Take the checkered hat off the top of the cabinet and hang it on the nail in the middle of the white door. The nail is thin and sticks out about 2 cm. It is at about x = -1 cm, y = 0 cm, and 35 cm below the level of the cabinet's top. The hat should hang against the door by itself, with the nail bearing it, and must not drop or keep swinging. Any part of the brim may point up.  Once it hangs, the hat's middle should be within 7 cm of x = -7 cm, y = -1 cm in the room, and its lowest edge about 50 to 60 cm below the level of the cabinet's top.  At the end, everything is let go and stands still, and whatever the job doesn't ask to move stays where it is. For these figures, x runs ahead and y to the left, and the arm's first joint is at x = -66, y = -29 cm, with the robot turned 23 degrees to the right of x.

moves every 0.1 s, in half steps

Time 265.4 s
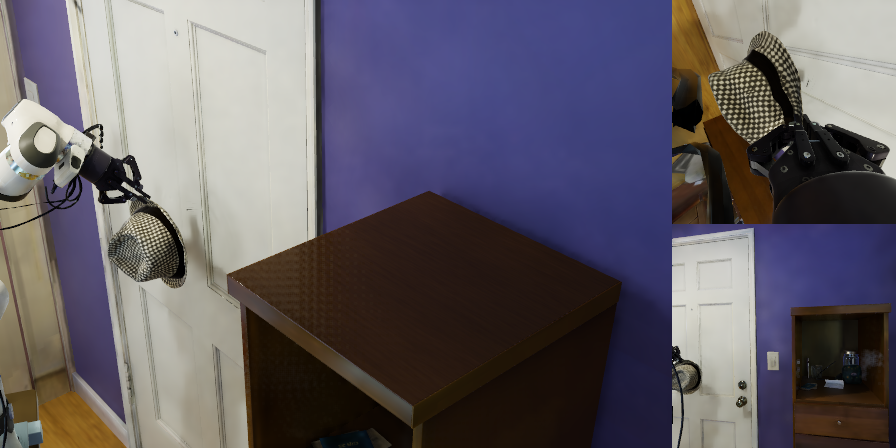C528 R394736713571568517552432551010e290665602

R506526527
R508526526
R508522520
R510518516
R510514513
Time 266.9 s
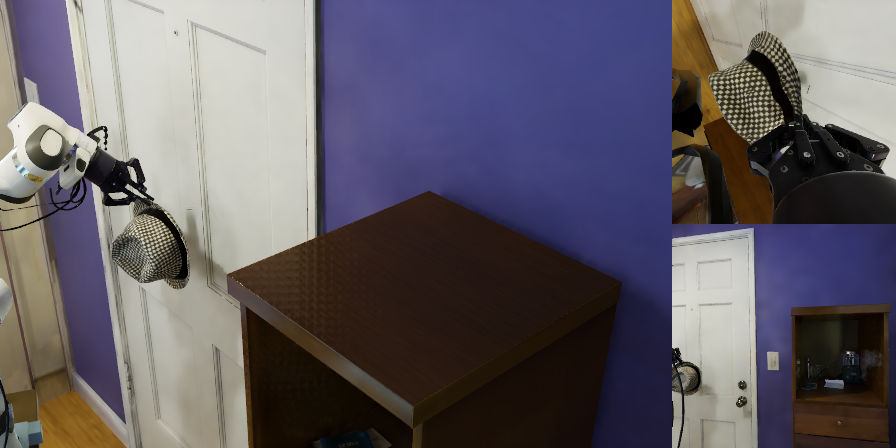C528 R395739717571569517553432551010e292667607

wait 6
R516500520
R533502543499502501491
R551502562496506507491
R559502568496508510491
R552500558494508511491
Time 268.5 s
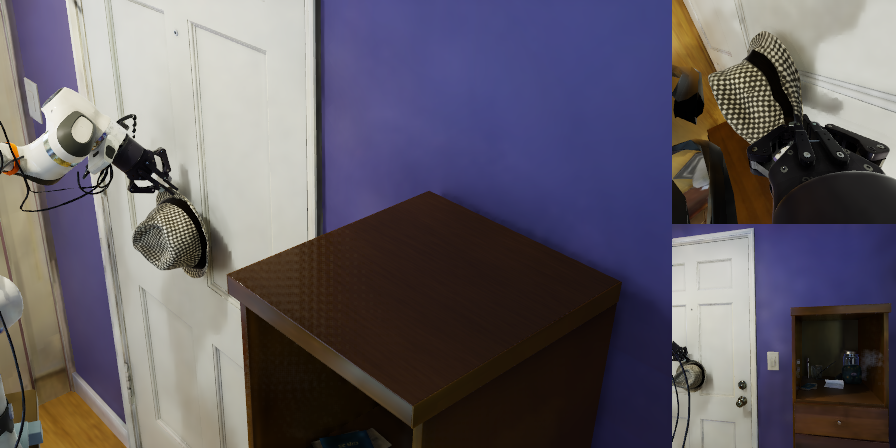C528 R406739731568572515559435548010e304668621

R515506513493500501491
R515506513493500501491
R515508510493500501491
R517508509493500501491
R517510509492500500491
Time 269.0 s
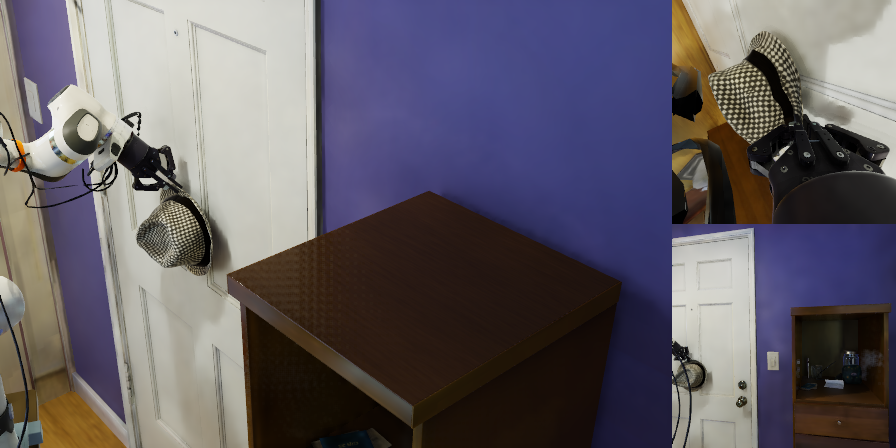C528 R409739733567573515559435548010e306669623

R514510506492500500491
R508510503492500500491
R506508500493500498491
R504508499493500498491
R506510497493500498491
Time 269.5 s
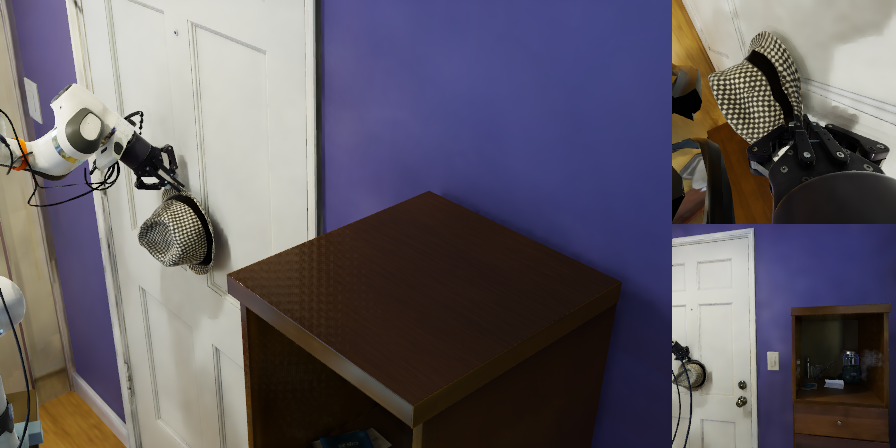C528 R409739734567573515560436548010e307669624

R506510497493500498491
R506508497493500498491
R506504500
R504502502
hold
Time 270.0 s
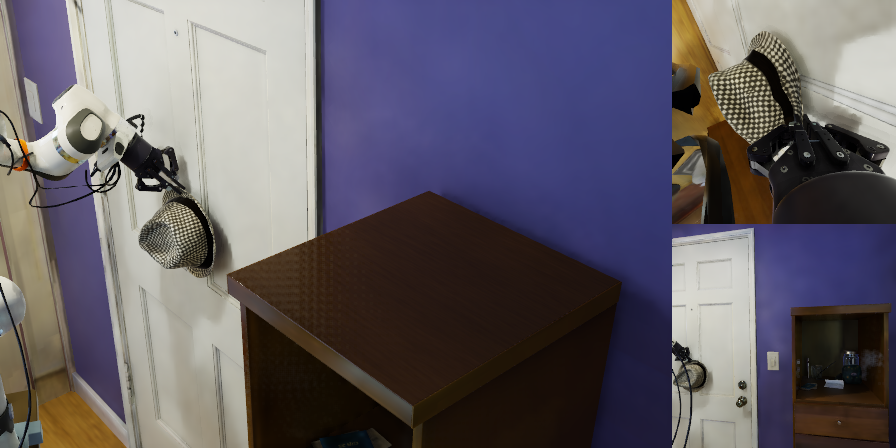C528 R410741734567573513559437550010e307670625

hold
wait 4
R500506497
R501512499
R501512499
R501516499
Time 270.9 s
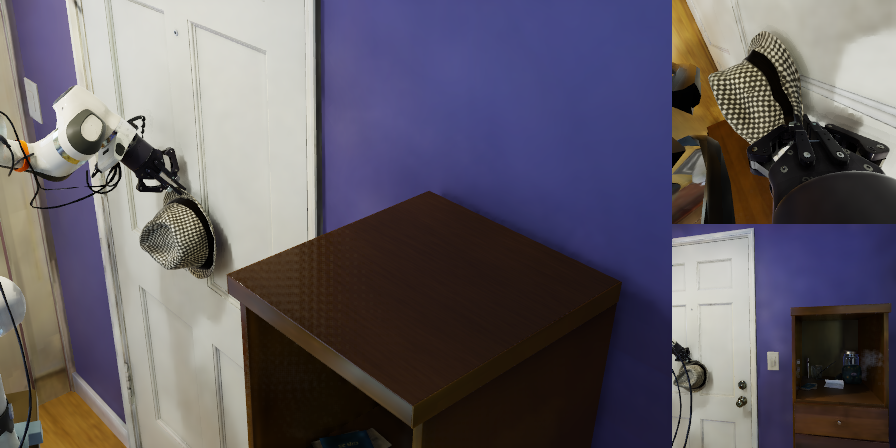C528 R410741734567573512559437550010e307671626

R500518500
R500516500
R500516500
R501516501
R501512501
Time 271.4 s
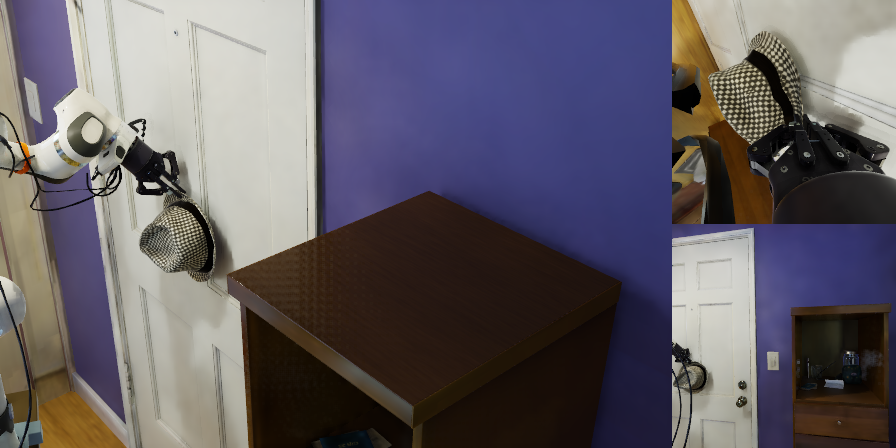C528 R410743734567574512560438551010e307672627

R503510500
R501506501
R501506501
R501504501
R501504501
R501504501
R501504501
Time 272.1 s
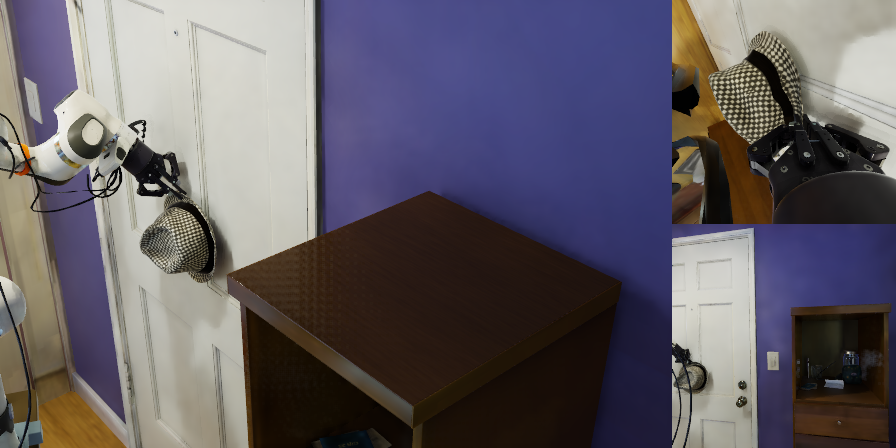C528 R410744734567573512559437551010e306672627

hold
hold
hold
hold
hold
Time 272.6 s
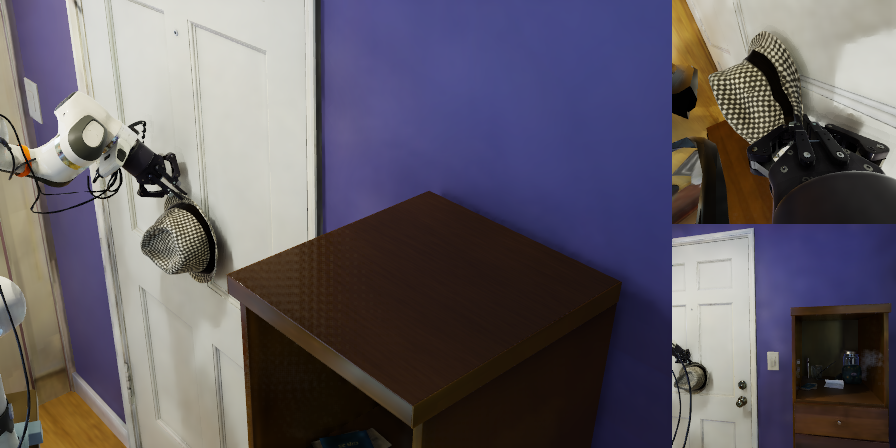C528 R410745734567573513559437551010e306672627

R499500499500502500514
R499500499500502500511
R499500499500502500511
hold
hold
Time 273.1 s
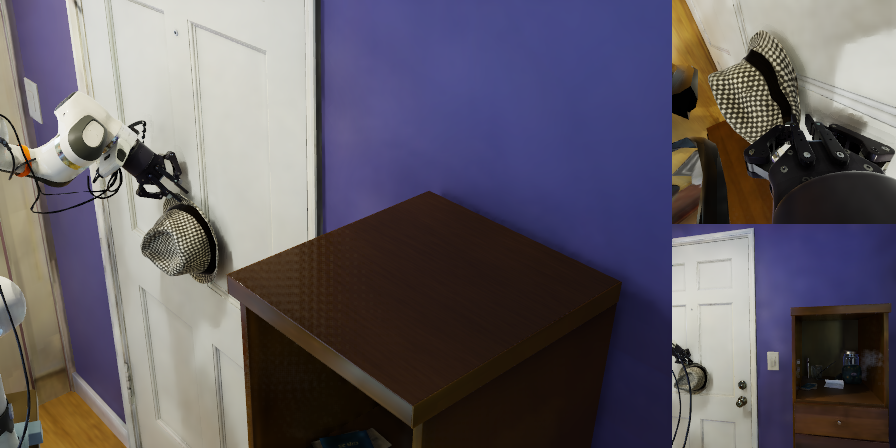C528 R410745734567573513559437550021e306672627

hold
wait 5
R496494498
R493488496
R489478494
R486470491
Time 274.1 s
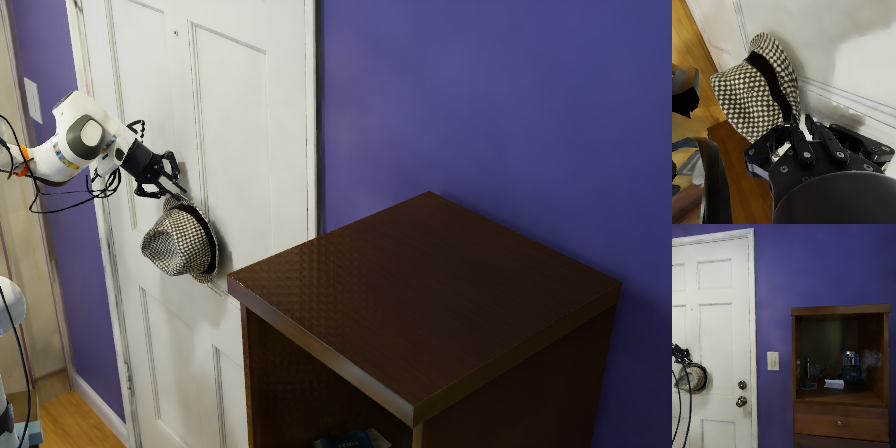C528 R409744734567573513559437550021e305672626

R478458488
R471450484
R455436473500500503519
R443424463500500503519
R425418447498498504540
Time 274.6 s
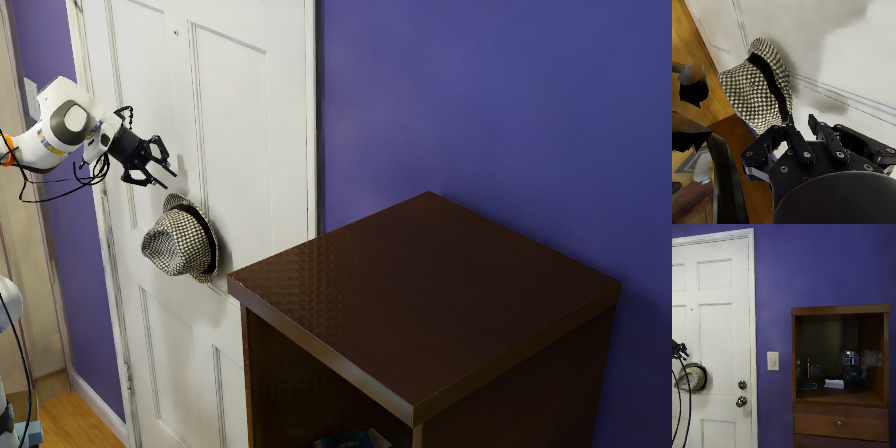C528 R403732732569571513558435549036e300670620

R412416437498498504538
R413428431497498506540
R420438430497498506539
R452466446497498506530
R481490463496500504522
